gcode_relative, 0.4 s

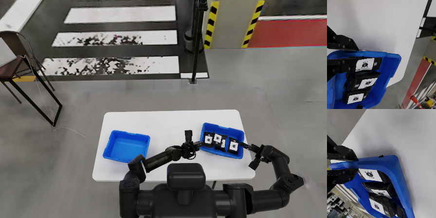R 484 -489 72, 62 37 -69, 20 77 60, 17. L 492 -181 82, 54 -51 -67, -20 -85 49, 18. Camera -151 48 1451, 57 3 -82, 2 -100 -3

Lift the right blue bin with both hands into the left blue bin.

T1 G91 G1 X-4.8 Y68.7 Z43.1 A0.4 B-0.2 C0.2 S0.0
T2 G91 G1 X-5.8 Y67.8 Z44.2 A0.0 B0.0 C0.0 S0.0
